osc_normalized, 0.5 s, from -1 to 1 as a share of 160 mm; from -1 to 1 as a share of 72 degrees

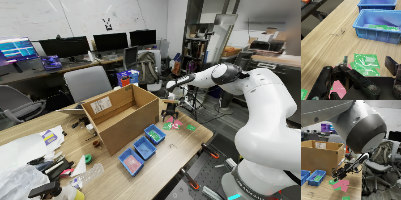R 517 -69 50, -44 71 -55, 89 42 -16, 75. Camera 99 395 738, 65 -47 -59, -62 -79 -5

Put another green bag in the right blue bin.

[-0.004, 0.009, -0.065, 0.001, 0.001, 0.001, -0.84]
